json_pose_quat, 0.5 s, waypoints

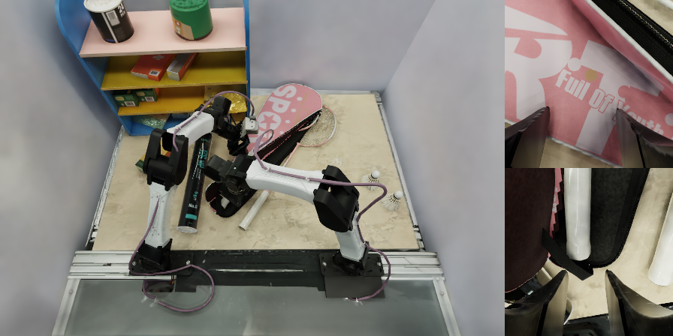R 204 88 88, 32 6 -94, -51 -83 -23, 33. L 429 33 48, -3 -78 -63, -100 1 3, 60. Camera -166 10 954, 49 0 -87, 1 -100 0
{"right": {"position": [0.204, 0.088, 0.088], "rotation": [0.078, -0.944, 0.285, -0.148], "gripper": 0.033}, "left": {"position": [0.429, 0.033, 0.048], "rotation": [0.317, 0.639, -0.636, 0.294], "gripper": 0.060}}

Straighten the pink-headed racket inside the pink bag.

{"right": {"position": [0.213, 0.095, 0.062], "rotation": [0.073, -0.938, 0.303, -0.150], "gripper": 0.034}, "left": {"position": [0.425, 0.027, 0.039], "rotation": [0.312, 0.645, -0.638, 0.282]}}
